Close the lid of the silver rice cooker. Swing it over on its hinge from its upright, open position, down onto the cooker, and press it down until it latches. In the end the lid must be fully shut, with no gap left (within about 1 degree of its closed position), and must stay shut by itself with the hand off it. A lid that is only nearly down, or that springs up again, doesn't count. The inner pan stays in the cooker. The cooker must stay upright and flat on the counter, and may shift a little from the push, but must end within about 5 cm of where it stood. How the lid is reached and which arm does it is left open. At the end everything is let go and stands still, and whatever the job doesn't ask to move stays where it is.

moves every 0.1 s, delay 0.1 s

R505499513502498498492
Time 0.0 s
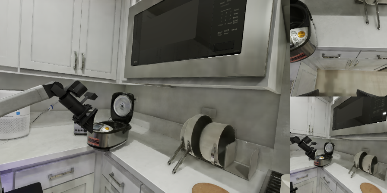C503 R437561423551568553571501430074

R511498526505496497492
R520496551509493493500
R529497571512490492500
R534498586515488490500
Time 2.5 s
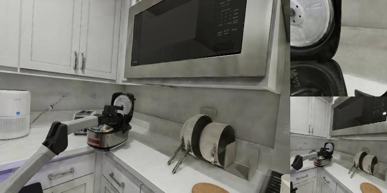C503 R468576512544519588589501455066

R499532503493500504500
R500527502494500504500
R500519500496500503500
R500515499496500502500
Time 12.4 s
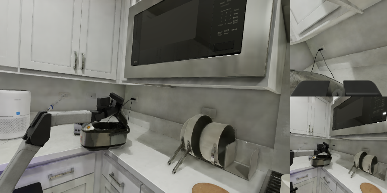C503 R462545496535486593587541474000

R452554504481498553500
R457558503476505546500
R461559501471509537500
R469554499469513519500
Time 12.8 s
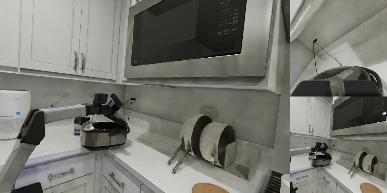C503 R451551494538512592565567464000

R478550496467515505500
R482541497465512490500
R484530499463509479500
R482517503467504471500
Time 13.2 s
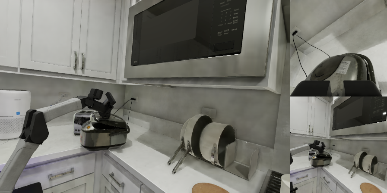C503 R443555494549533581559555442000

R481509504470500466500
R481508499473498468500
R482504499477496472500
R487536498473496484500
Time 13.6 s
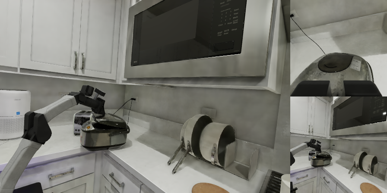C503 R434553497557533575574520436000

R489568498469497494500
R494588493466499503500
R495600489464500510500
R496606484463500512500
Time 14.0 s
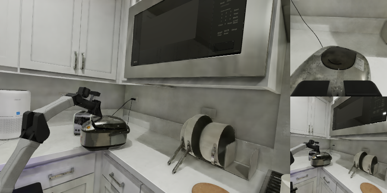C503 R430558497559537572577501437000

R494622479459500515500
R493634476454500516500
R492641473451501518500
R490641471449501519500
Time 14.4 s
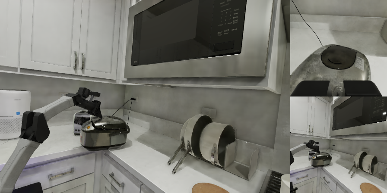C503 R430559497558538572577500437000

R489637469450501520500
R491622471456501517500
R492612472461501515500
R496580480474501510500
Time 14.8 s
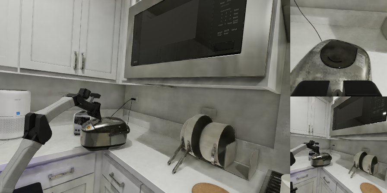C503 R429562496558543569577499436000

R499551489484501506500
R500530494491502504500
R502513499496502501500
R502516498495502502500
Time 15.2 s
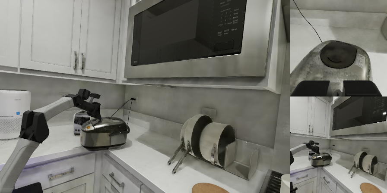C503 R429562496558541570577500436000

R503517498495502502500
R504517497495502502500
R504517497495502502500
R504517497495502502500
R503517498495502502500
R503517498495502502500
R502516498495502502500
R502516498495502502500
R501516498495501502500
R500497497500500499540
R499478496504500496540
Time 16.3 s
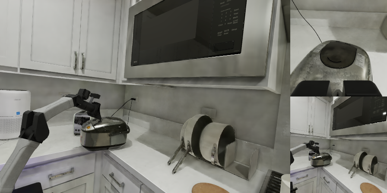C503 R429562496559541569576500435004

R492465487504499496540
R484453482505496497540
R473449469507495498528
R470446456509496498516
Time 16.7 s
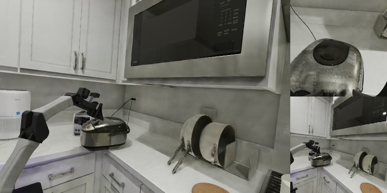C503 R429560491562543566574496433066

R471453448509497498500
R474446450513498496500
R481446463516499496500
R487450476517499495500
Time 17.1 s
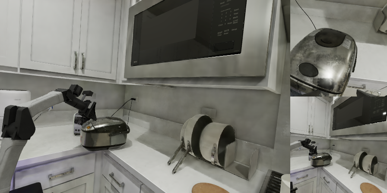C503 R421558475559549565576493435074

R494456491516500496500
R497462498515500496500
R498462502515500496500
R498462502514500496500
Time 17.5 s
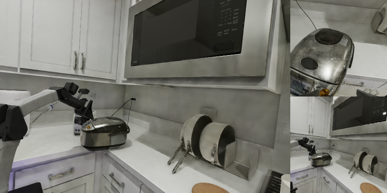C503 R419556471559547565576494436074

R498460501515500496500
R498459501515500496500
R499460501515500496500
R499464500513500497500
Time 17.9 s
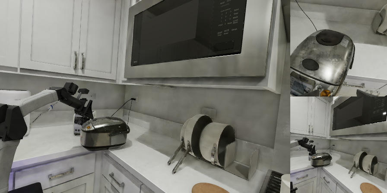C503 R419555471559545567576495436074

R500473500510500498500
R501485501505500499500
R501499502
R501507502
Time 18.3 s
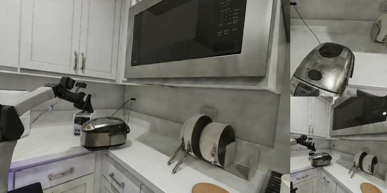C503 R419545471561535572576501435074

R501510502497500501500
R501510502497500501500
R501510502497500501500
R501510502497500500500
R500509502497500500500
R501509502497500500500
R501508502
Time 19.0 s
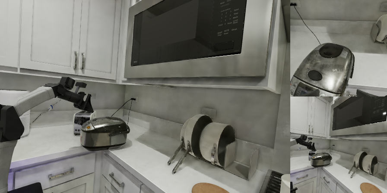C503 R419545471561535572576501435074

R500507501
R500504501
hold
hold
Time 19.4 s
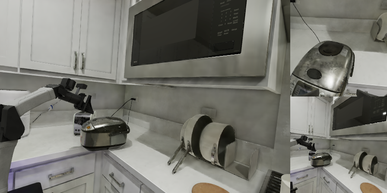C503 R419547471560537571576500435074

R499498499
R499497499
R499497499
R500497499
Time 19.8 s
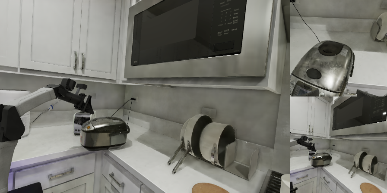C503 R419547471561537571576500435074

R500498499
R500497499
R500497499
R500498499
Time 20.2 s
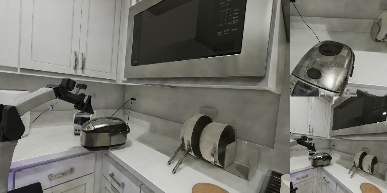C503 R419547472561537571576500435074

R500498499
R500498499
R500498499
R500498499
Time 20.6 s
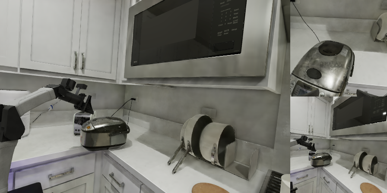C503 R419547471561537571576499435074

R500498500
done
